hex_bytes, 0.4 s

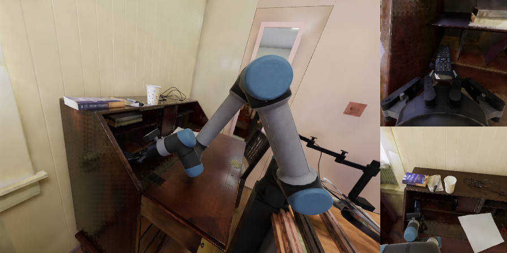R -194 375 527, -79 59 19, 23 0 97, 47. Camera 422, 6 32 95, 98 -17 0

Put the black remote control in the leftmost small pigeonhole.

8A6815907800800800EC9
